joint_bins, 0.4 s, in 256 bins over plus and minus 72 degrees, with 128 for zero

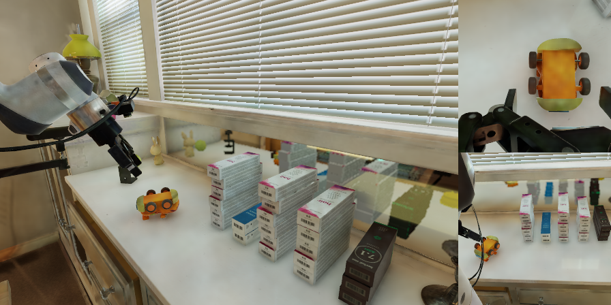R joints 4 -4 26 -145 -52 151 -82, 471 218 140, 48 -19 -86, -38 -92 -1, 87. Camera 215 -469 388, 63 72 -28, 75 -66 -2

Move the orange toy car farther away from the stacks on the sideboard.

128 128 128 128 127 128 128 254
